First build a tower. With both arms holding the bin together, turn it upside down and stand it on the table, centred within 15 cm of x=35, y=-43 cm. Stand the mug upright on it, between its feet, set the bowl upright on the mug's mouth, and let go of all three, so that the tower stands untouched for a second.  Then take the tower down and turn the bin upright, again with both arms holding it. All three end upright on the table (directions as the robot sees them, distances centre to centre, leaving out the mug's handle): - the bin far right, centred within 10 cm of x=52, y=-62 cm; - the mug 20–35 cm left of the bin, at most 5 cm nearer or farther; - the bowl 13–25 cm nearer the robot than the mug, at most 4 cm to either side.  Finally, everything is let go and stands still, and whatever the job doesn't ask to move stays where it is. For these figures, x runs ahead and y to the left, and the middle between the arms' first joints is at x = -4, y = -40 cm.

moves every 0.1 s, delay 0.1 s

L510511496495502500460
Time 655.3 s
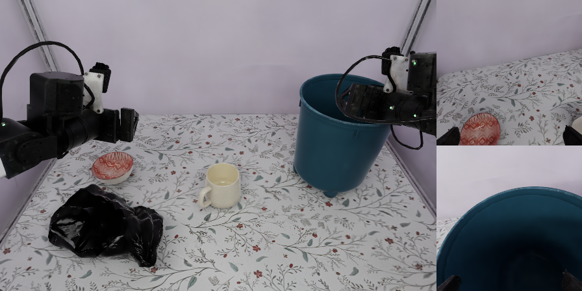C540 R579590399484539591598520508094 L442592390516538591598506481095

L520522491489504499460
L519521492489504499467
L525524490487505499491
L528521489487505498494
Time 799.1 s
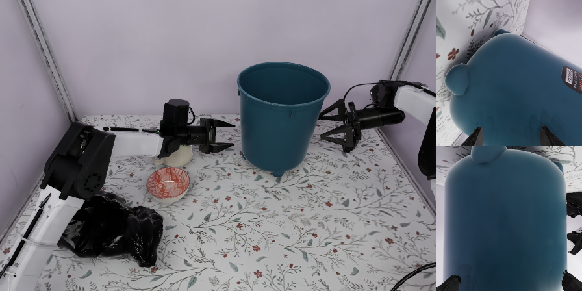C540 R570627425407533516484504401095 L507637432593524529505415552052

R520485493512500490500 L467435515521492502500
R519484494512501490500 L471446512519492503500
R520481493513501490500 L470447514519491504500
R521478494514501490500 L470448517519490504500
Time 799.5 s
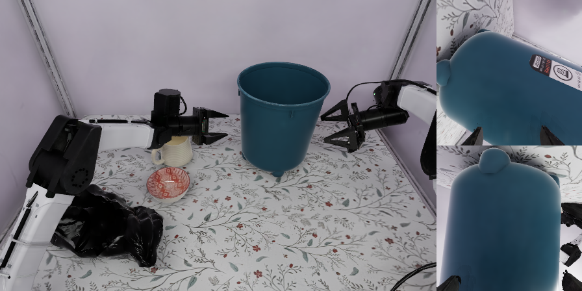C540 R572628424409538517487512402095 L503629432592523532507411544052

R521479495514501490500 L469451517518490504500
R520481495513501491500 L469452517517490503500
R519483495511502491500 L471453517517490502500
R518484495511502491500 L472454516516490502500
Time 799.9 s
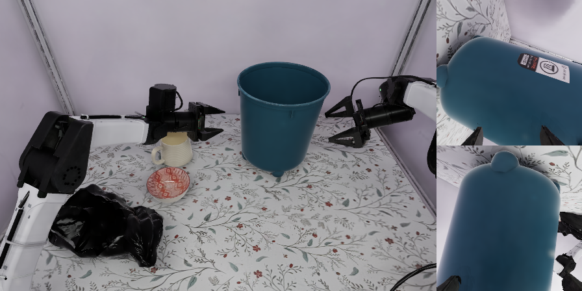C540 R575627423412542520489522403095 L499625432590525535511408537052

R518483496512501491500 L473455515515491502500
R519481496512501491500 L473454515515491502500
R519481497512501491500 L472453515515491502500
R518483496510502493500 L474455515514491501500
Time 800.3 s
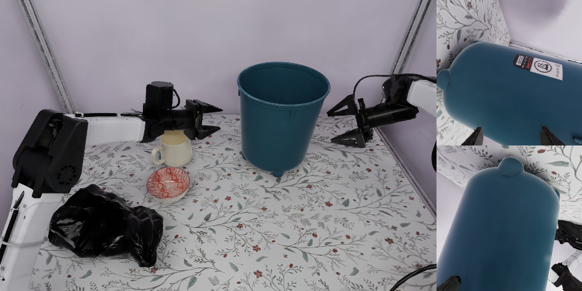C540 R576626423414546522491530405095 L497623432589526538514406533052

R515484496507502494500 L476457515513492500500
R514484496506502496500 L479460514511492499500
R513485497505502497500 L480462514510492499500
R512484497504502497500 L480462514510492498500
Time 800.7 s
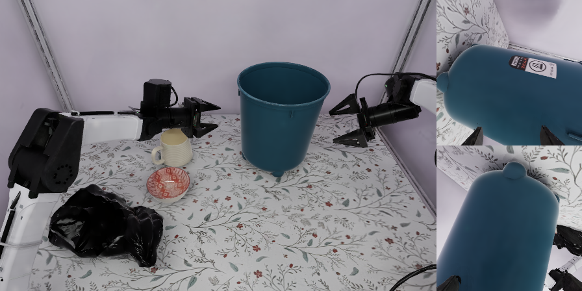C540 R577626422415547524493534406095 L496622432588527539515406530052

R512484496504502497500 L480461514510492498500
R511485496503502498500 L482462512510494498500
R507489496 L488469509509496498500
R502497497 L495482505506498499500
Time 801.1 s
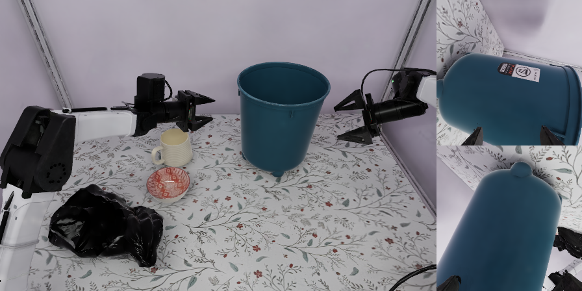C540 R581622422417548528492539408095 L491615435586524546513404526052

R499505497 L502496501
R498507498497500500500 L504504500
R498507498 L504504500
R498505500 L503504500
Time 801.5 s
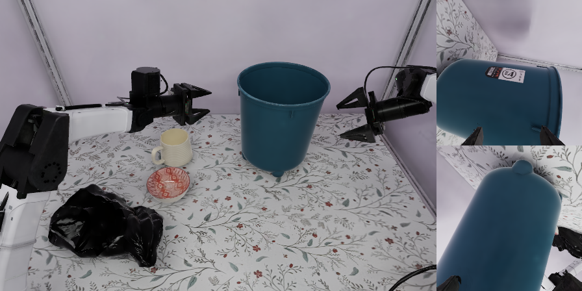C540 R581621422417548528492539408095 L490611436585522548512403522052

R498503500 L502504500
L502504500
L502504500
L502504500
L502504500
L502504500
L502504500
L502504500
L502504500
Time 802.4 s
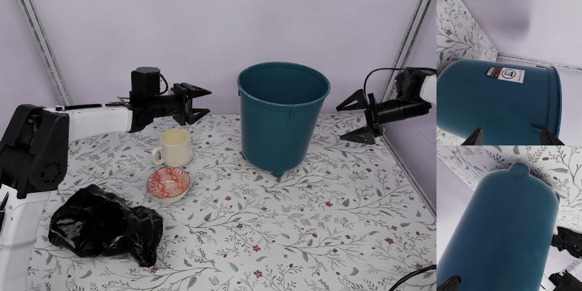C540 R581622421417549528491538408095 L490611436585521548512403522052

L502504500
L502503500
hold
hold
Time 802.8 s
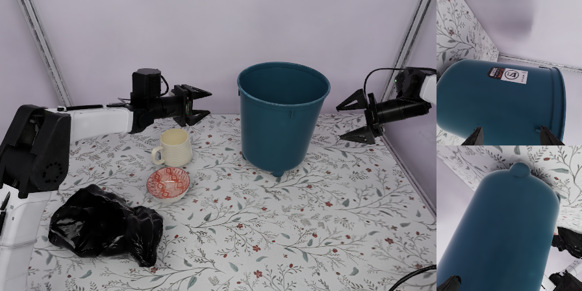C540 R581622422417549528491538408095 L490613436585522548512403523052

L501498499
hold
hold
hold
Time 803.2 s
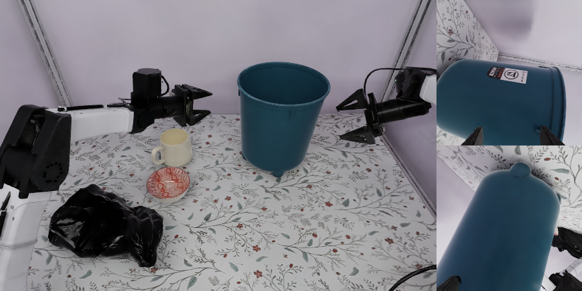C540 R581622422417549528491538408095 L490612436585522548512403522052

hold
hold
hold
hold
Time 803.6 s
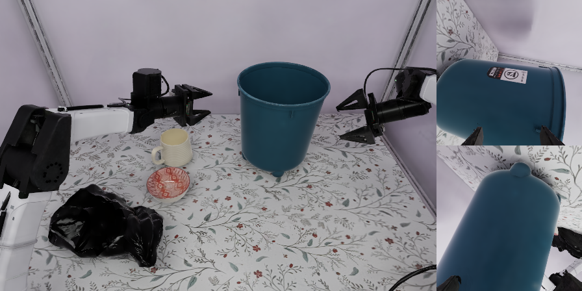C540 R581622422417549528491538408095 L490612436585522548512403522052

hold
hold
hold
hold
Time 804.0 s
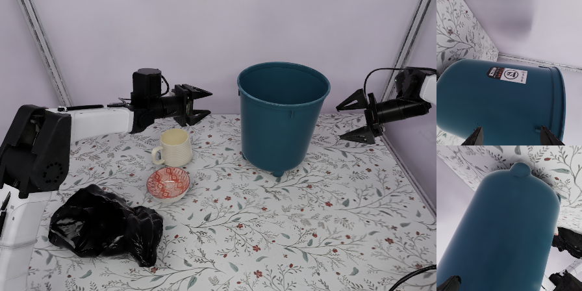C540 R581622422417549528491538408095 L490612436585522548512403522052

hold
hold
